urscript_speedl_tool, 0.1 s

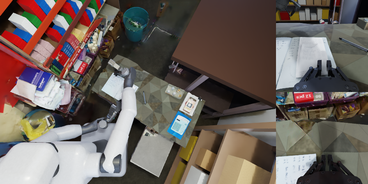R -196 1208 496, -48 77 43, 57 -10 81, 6. L -105 1201 237, 62 15 77, 78 -2 -62, 12. Camera 1225, 0 97 24, 100 0 0

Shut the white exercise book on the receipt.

speedl(in_tool([0.003, -0.011, 0.008, 0.00, 0.00, 0.00]), a=5) # right
rq_move(236) # right
speedl(in_tool([0.000, 0.000, 0.000, 0.00, 0.00, 0.00]), a=5) # left
rq_move(213) # left
